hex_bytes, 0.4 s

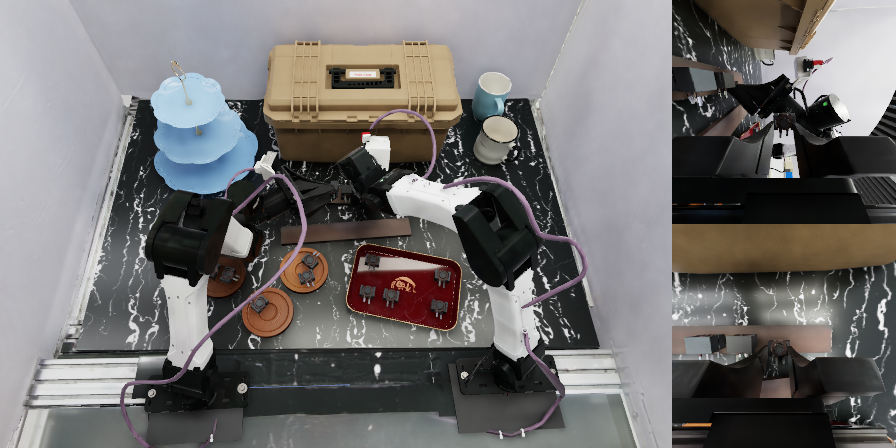R 81 911 592, 4 73 68, 100 -2 -3, 31. L -18 817 543, 86 -4 51, -4 -100 0, 30. Camera 946, 0 87 49, 100 0 0

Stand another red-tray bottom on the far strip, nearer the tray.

7FF7FB80480B80D801C7E800800800800800800C91
